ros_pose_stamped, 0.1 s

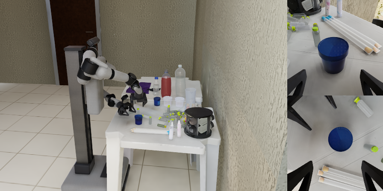R 323 -127 158, -10 36 -93, 97 25 0, 67. L 263 -47 64, 78 -57 -24, -59 -81 -1, 73. Camera 515 -1759 832, -9 94 -34, 100 9 0
right_pose: {position: {x: 0.3229, y: -0.1265, z: 0.1580}, orientation: {x: -0.602, y: -0.775, z: -0.116, w: 0.152}}
right_gripper: {position: 0.0674}
left_pose: {position: {x: 0.2628, y: -0.0474, z: 0.0643}, orientation: {x: 0.749, y: -0.247, z: 0.585, w: 0.189}}
left_gripper: {position: 0.0735}

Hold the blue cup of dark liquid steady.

right_pose: {position: {x: 0.3221, y: -0.1260, z: 0.1602}, orientation: {x: -0.600, y: -0.777, z: -0.117, w: 0.152}}
right_gripper: {position: 0.0700}
left_pose: {position: {x: 0.2628, y: -0.0474, z: 0.0641}, orientation: {x: 0.749, y: -0.247, z: 0.585, w: 0.189}}
left_gripper: {position: 0.0741}
